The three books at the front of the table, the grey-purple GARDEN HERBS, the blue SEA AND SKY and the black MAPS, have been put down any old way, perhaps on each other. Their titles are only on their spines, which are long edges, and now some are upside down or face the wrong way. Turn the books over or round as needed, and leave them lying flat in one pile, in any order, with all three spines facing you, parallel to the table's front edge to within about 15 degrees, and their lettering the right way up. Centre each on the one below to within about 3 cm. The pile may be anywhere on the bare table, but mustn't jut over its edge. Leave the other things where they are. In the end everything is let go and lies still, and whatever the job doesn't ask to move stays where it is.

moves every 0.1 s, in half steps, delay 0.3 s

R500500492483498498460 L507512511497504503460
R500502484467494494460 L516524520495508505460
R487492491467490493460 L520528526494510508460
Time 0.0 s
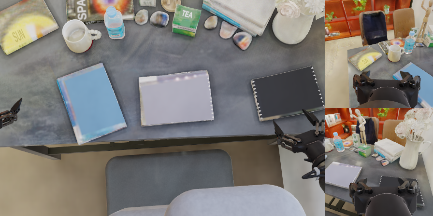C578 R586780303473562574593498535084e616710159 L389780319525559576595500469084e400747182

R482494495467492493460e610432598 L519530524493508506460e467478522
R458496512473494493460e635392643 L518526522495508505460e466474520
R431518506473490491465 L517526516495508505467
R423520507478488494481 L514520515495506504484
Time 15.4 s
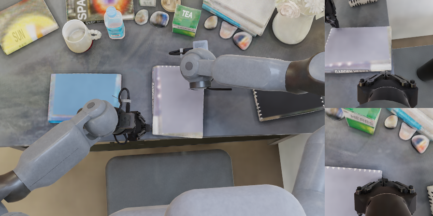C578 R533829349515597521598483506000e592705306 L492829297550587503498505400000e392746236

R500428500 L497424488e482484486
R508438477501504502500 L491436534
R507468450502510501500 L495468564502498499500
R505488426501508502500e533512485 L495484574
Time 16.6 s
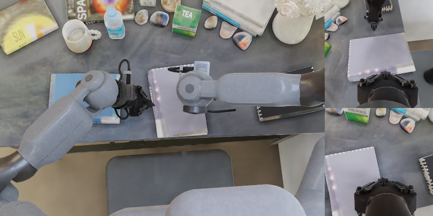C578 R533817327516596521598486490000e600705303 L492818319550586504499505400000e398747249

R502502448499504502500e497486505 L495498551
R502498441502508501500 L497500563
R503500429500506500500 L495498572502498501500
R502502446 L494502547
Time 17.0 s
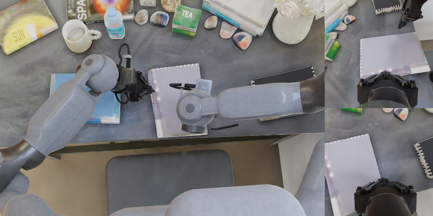C578 R533818314517596521598487484000e601706302 L492818331551586505500506400000e404748256

R500502456498502501500e489492507 L496502536
R501502460501504502500e486490508 L497502536
R501498465502502499500 L497500536
R500498471 L497502528
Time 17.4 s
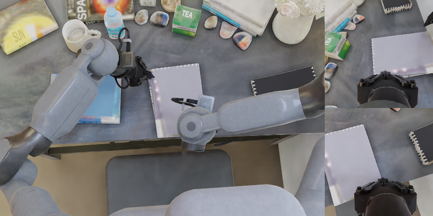C578 R534818303517596520597487479000e600706303 L492817342550586506501507400000e408747262

R497500476500502500500 L498502521
R500502477 L499500519
R499502482 L498500515500498500500
R500502484 L499502513
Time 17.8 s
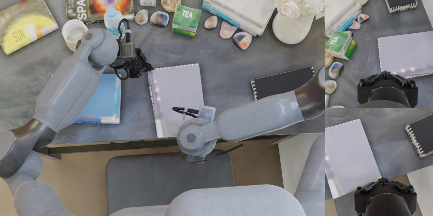C578 R534817297518596521596487477000e598705304 L491817348550586507501507400000e411747266

R500502484501502502500 L500500515
R500502484 L500498516
R502502485e491492505 L499500513
R502502491e491490507 L500500506
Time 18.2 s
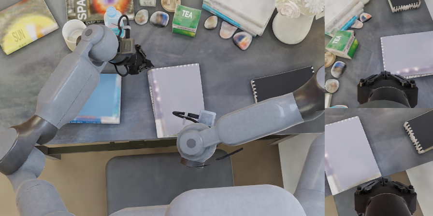C578 R534817294517596521596488476000e597706304 L491817351550586507502507400000e412746268

hold
hold
hold
hold
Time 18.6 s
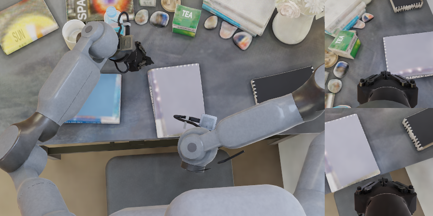C578 R534818293517596521596488476000e596706305 L491817353550586507502507400000e414746270

R486524495 L511526511
R475550490 L521550523
R478548489 L519550517
R490540492 L503540510
R496540501 L497538503
R499526511498510501500 L500526485501498502500
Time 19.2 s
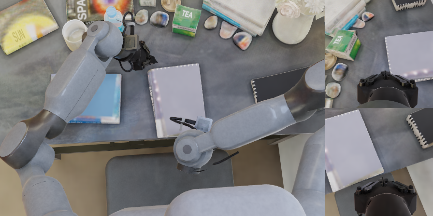C578 R530825292517596521596488476000e592710305 L495825356550586507502507400000e418748271

R496510522501520502500 L507512471
R517502533504524505500 L485502461501498502500
R543502530502522506500e570508468 L460502451
R543502519501516502500e560510471 L463502463
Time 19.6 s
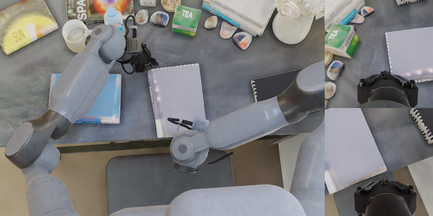C578 R530829294518596520595489469000e593713304 L495829354550586508502507400000e418749270

R540500526501516502500 L473502454501500502500
R544500538501520504500 L471500441
R535500536503516503500 L478504450
R532500547505518503500 L486504448500500500500
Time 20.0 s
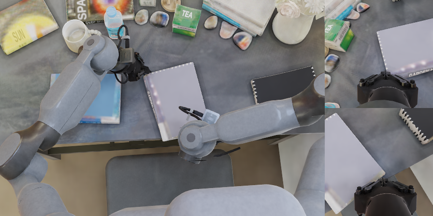C578 R536829297517597518591491459000e601714300 L488828347548587510504509400000e411749263

R532500557505520505500e547508466 L482500434
R524498549505514505500e537514469 L488502447
R520500549503518503500 L498502447498500499500e481508455
R521500561502522506500 L494500433500498500500e476508442
